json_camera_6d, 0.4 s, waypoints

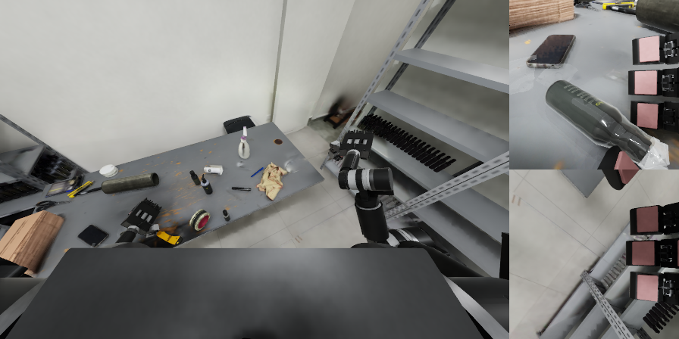R 477 -71 749, -16 -22 96, 98 -10 14, 40, tips -23 92 160, -33 131 159, -39 153 137, -35 171 109. L -632 308 812, 12 48 87, 69 59 -42, 43, tips -21 -98 158, -30 -140 156, -37 -161 132, -35 -180 106. Base. Camera 867, 1 -61 -79
{"right": {"position": [0.477, -0.071, 0.749], "rotation": [-0.061, -0.970, -0.234, 0.985, -0.096, 0.144], "gripper": 0.040, "thumb": [-0.023, 0.092, 0.160], "index": [-0.033, 0.131, 0.159], "middle": [-0.039, 0.153, 0.137], "ring": [-0.035, 0.171, 0.109]}, "left": {"position": [-0.632, 0.308, 0.812], "rotation": [0.709, -0.656, 0.259, 0.694, 0.585, -0.420], "gripper": 0.043, "thumb": [-0.021, -0.098, 0.158], "index": [-0.030, -0.140, 0.156], "middle": [-0.037, -0.161, 0.132], "ring": [-0.035, -0.180, 0.106]}, "base": [0.000, 0.000, 0.000]}

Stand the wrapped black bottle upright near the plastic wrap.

{"right": {"position": [0.477, -0.071, 0.750], "rotation": [-0.061, -0.970, -0.234, 0.985, -0.097, 0.144], "gripper": 0.039, "thumb": [-0.023, 0.093, 0.160], "index": [-0.033, 0.130, 0.159], "middle": [-0.040, 0.153, 0.136], "ring": [-0.035, 0.170, 0.108]}, "left": {"position": [-0.633, 0.314, 0.821], "rotation": [0.708, -0.661, 0.249, 0.694, 0.586, -0.418], "gripper": 0.042, "thumb": [-0.021, -0.098, 0.158], "index": [-0.030, -0.139, 0.156], "middle": [-0.037, -0.161, 0.132], "ring": [-0.035, -0.180, 0.106]}, "base": [0.000, 0.000, 0.000]}
